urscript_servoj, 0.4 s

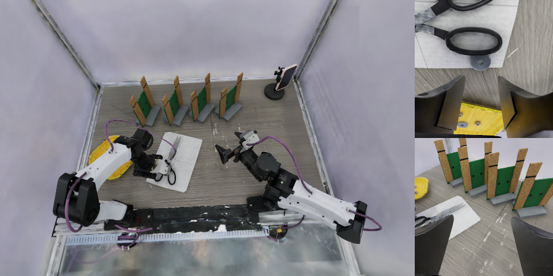R joints 53 25 21 4 23 0, 208 -137 242, 86 50 1, 50 -86 0, 87. L joints -24 81 49 -58 14 86, 193 214 51, -11 -22 -97, -94 34 3, 49. Camera -154 -35 977, 46 -3 -89, -11 -99 -2
servoj([0.9207, 0.4370, 0.3736, 0.0764, 0.4031, -0.0050]) # right
rq_move(0) # right
servoj([-0.4120, 1.4128, 0.8544, -1.0189, 0.2405, 1.5073]) # left
rq_move(110) # left

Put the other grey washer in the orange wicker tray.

servoj([-0.4613, 1.4155, 0.8104, -0.9346, 0.2245, 1.4744]) # left
rq_move(113) # left
